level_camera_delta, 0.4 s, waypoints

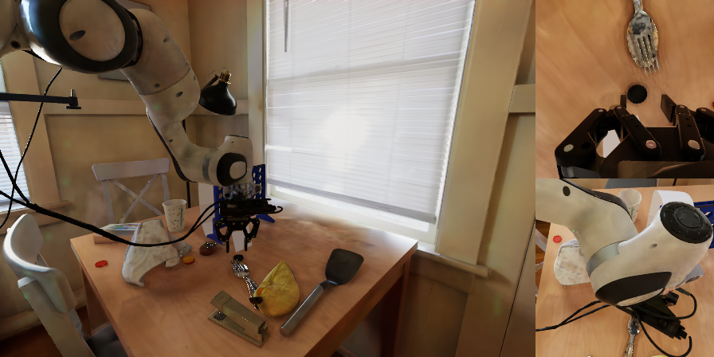R -97 398 744, -4 100 0, -97 -4 -24, 52. Camera 434, 0 23 97, 100 0 0

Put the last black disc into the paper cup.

R505521499500497496499
